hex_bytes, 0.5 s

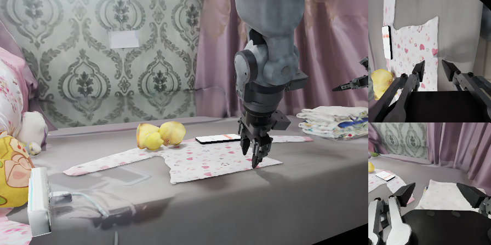R 558 89 1025, -63 33 71, 74 -3 67, 98. L 162 230 676, 4 84 54, 36 50 -79, 45. Camera 263, 0 20 98, 100 1 0

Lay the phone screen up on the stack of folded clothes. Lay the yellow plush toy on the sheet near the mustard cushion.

867259C40D0067C55C00067D32F6F57746765F7007
